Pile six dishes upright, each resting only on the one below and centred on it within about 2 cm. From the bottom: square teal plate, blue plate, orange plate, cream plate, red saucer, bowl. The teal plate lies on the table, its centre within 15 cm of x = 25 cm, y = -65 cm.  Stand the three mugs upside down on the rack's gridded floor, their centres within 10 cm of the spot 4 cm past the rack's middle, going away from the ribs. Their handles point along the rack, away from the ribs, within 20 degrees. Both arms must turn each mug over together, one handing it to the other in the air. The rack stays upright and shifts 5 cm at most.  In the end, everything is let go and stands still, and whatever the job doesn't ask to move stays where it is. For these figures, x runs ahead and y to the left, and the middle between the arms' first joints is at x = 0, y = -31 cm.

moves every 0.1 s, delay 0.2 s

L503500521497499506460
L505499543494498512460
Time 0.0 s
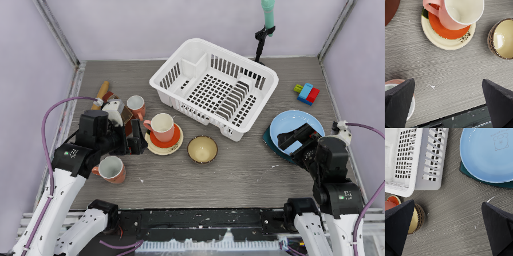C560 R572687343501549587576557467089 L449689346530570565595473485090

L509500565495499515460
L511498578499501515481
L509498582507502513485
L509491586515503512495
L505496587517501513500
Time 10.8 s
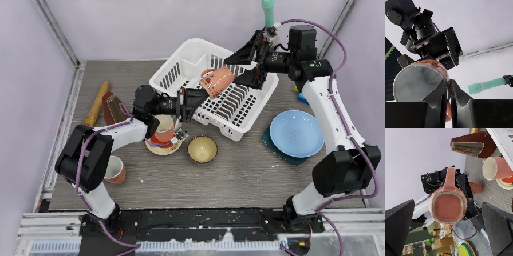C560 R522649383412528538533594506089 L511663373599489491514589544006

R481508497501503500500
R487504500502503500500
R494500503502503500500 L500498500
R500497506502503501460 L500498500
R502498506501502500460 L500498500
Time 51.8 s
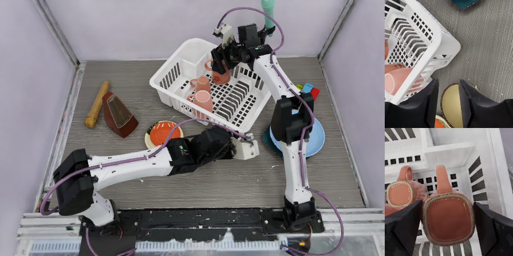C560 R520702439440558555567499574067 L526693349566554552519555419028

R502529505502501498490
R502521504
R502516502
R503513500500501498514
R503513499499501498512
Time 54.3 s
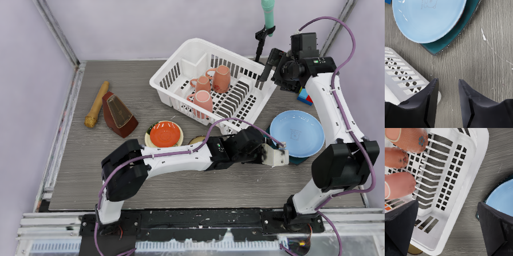C560 R565679396490576564590534474079 L556707347575558532498550413028

R558501440484549519500 L549534491505515499500
R554503441485549518500 L544532489507513499500
R546506444486546518500 L529524487505510500500
R540507447487543517500 L517516487503507500500
R522508460489530513500 L508509489501505500500
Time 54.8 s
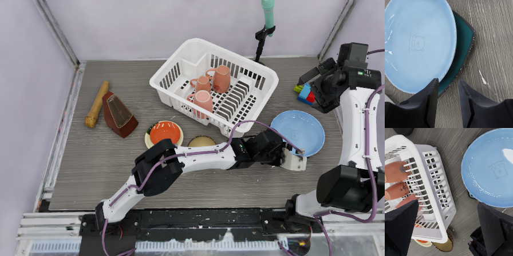C560 R591675379509582557550546427079 L575717348581554521487553416028

R508509472491518509500 L505506491500503500500
R497509481493509506500 L504507491
R495508486494505504500 L503509491
R495506487494504503500 L503509492
R496505487495504503500 L503508493
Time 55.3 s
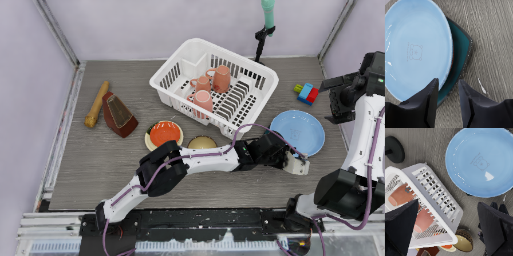C560 R600675370515586549522545413079 L577718347582553520485555418028

R496504488495503502500 L501508496
R497503491496502501500 L500505499
R499502495 L499502500
R500502499
hold
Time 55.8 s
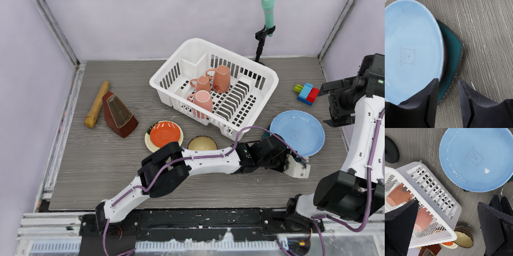C560 R599676367514589544517542411079 L578720345582554518483554418028

R500500502
R500500502
R501500502
R501500502
R501500502
R501500502
R501500502
R501500502
R501500502 L507498500500498499500
R501500502 L516497500500496497500
R501500502 L522499501500495497500
R501500502 L522505501499495498500
R501499502 L519513502498495500500
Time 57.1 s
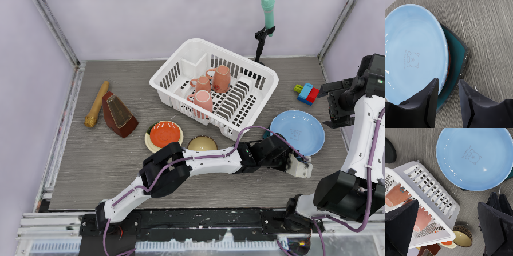C560 R599677366515589543517541410079 L581719345584551519484556419028

R501499502 L516517504498496502500
R501498501 L514518506498496503500
R500498501 L513518505498497503500
R500498501 L506514503497497503500
R500498501 L501511500497497503500
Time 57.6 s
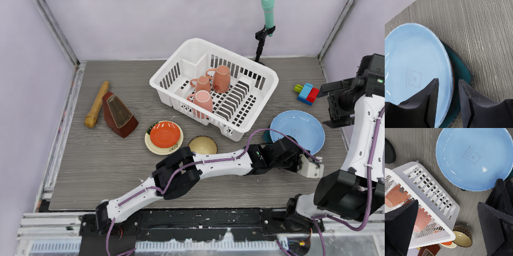C560 R599677367514589543517540410079 L592721346585549521487557419028

R500498501 L497508499497498503500
L498504499498498502500
L498503499498498501500
L498504499498498501500
L498505499
